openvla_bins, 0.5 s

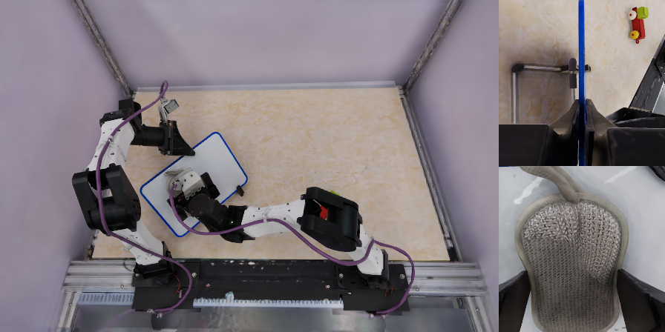R -186 79 921, -61 -51 61, 76 -59 27, 81. L -181 -47 926, 87 2 50, 49 16 -86, 5. Camera 956, -4 -50 -87

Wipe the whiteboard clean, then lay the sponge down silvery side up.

99 140 114 127 129 127 180 128 128 128 128 128 128 0
